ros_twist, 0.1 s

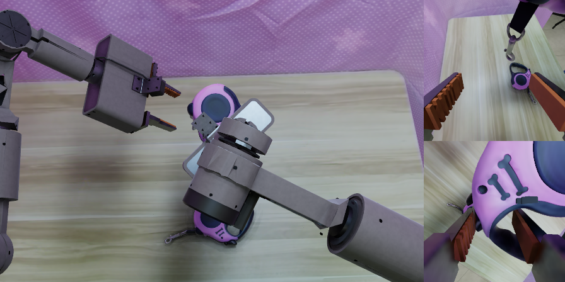R 412 -9 320, 36 8 -93, 66 -72 20, 31. L 493 76 297, -6 -72 -69, -100 9 0, 61. Camera 86 4 1069, 41 0 -91, 0 -100 0

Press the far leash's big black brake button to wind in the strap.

right_twist: {linear: {x: 0.000, y: 0.000, z: 0.000}, angular: {x: 0.00, y: 0.00, z: 0.00}}
right_gripper: {position: 0.000}
left_twist: {linear: {x: -0.009, y: 0.187, z: 0.059}, angular: {x: 0.35, y: -0.12, z: 0.06}}
left_gripper: {position: 0.062}
